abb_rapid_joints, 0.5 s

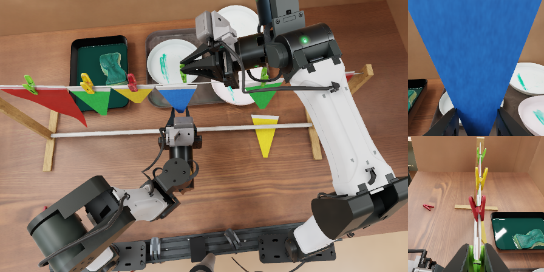R joints 17 102 110 -57 -65 -50, 344 10 387, 0 95 -30, 100 1 5, 12. L joints -51 101 27 76 -52 4, 338 40 192, 100 1 1, 1 -100 -4, 29. Camera 50 -6 853, 32 -2 -95, -5 -100 0
T_ROB_R: MoveAbsJ [16.8,102.0,109.9,-56.9,-65.5,-49.5], vmax, fine, tool0;
T_ROB_R: g_MoveTo 12.1;
T_ROB_L: MoveAbsJ [-51.5,101.3,26.8,76.1,-51.9,4.2], vmax, fine, tool0;
T_ROB_L: g_MoveTo 28.6;

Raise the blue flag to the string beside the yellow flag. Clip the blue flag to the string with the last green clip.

T_ROB_R: MoveAbsJ [18.4,102.6,106.7,-52.3,-63.2,-45.3], vmax, fine, tool0;
T_ROB_R: g_MoveTo 0.0;
T_ROB_L: MoveAbsJ [-50.7,102.3,26.8,77.9,-50.1,4.3], vmax, fine, tool0;
T_ROB_L: g_MoveTo 14.2;
